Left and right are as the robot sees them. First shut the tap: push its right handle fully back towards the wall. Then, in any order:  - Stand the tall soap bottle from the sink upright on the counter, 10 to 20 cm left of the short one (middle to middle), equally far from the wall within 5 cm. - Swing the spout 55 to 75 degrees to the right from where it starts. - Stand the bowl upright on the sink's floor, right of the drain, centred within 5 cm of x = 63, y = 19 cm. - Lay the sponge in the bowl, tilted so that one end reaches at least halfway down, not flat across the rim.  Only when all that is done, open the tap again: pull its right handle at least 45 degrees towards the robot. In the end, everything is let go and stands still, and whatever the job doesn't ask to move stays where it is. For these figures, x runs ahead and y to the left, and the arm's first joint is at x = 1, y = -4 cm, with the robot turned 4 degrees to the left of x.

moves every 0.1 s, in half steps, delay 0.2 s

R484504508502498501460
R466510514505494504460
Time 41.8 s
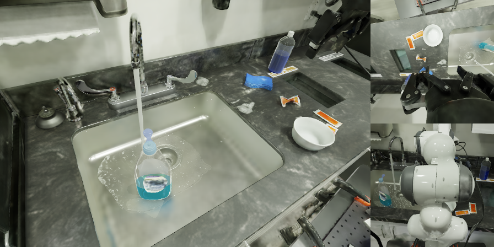C545 R587551367498599514410504457089e654465259

R430522531511488506460
R400532543514482508460
R368544557518476509460
R350550567520472511460
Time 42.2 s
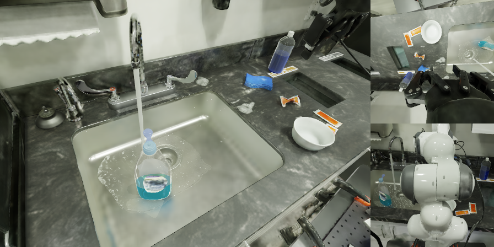C545 R582552369495598518411504455062e652465261

R338552576521470512460
R332550584523470510462
R331550588523468510471
R327550590523468510481
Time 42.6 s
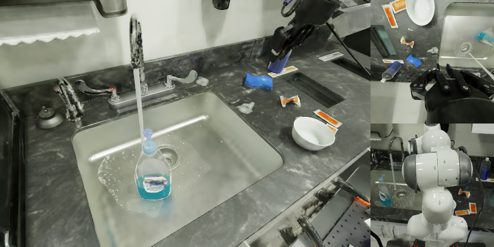C545 R558560377484595528418503443019e643464274

R331548588523470510491
R335546586521470509500
R354540578518474509500
R371532569517478508500
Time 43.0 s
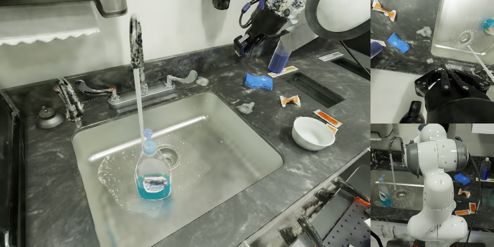C545 R538567386475590535426506433000e632465287

R398522557513484506500
R420512546511488506500
R447502535508492503500
R466496524506496502500
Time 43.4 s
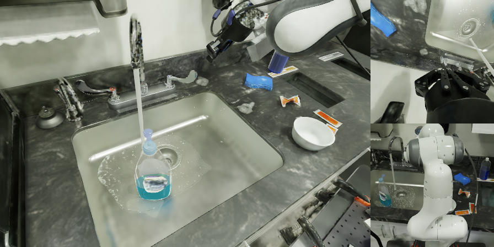C545 R522573394468587539433508426000e622470299

R479492517
R484492513
R487492513
R489494511
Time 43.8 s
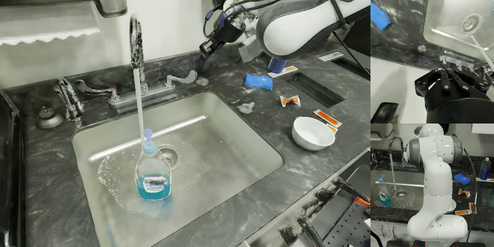C545 R518573396467586539434509425000e619472302

R491496511
R494498508
R496500505
hold
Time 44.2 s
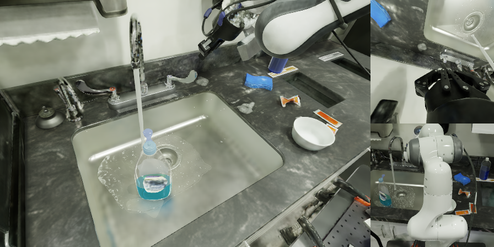C545 R516573397466585540435510425000e619473303

hold
hold
hold
hold
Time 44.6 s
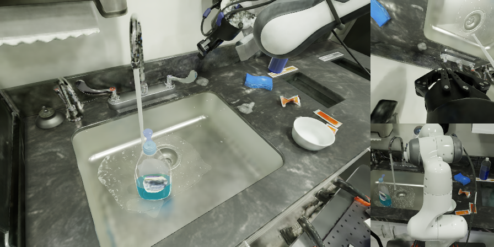C545 R516573397466585540435509425000e618473303

R495518496497500498500
R489538491495500496500
R475578483489500491500
R465612477484500488500
R468620505484500488500
R476614537487500487500
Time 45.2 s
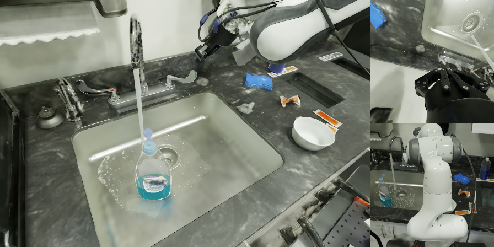C545 R514579395467587538435509425000e616475305

R490582577492500491500
R503552599495500493500
R503526609
R499510614
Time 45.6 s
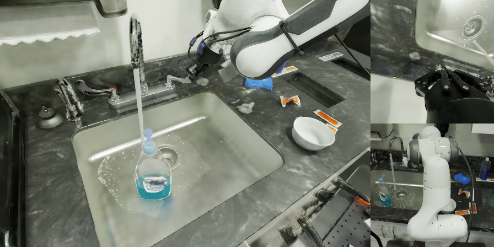C545 R511596400472590533434507425000e608483314

R486502604
R478502592
R472502574
R468500559496496502500
